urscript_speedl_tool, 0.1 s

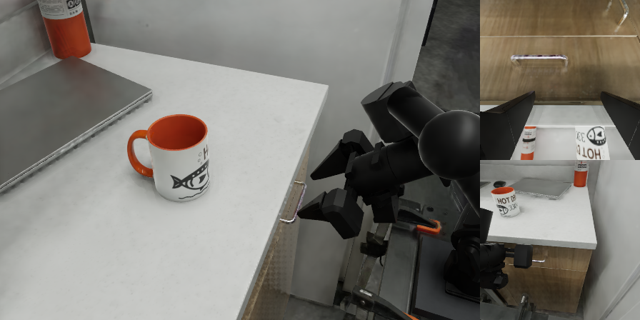R 112 496 496, -72 65 25, -34 -1 -94, 86. Camera 644, 0 65 76, 100 0 0

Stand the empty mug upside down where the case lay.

speedl(in_tool([-0.145, 0.032, -0.108, -0.06, 0.11, -0.05]), a=5)
rq_move(0)
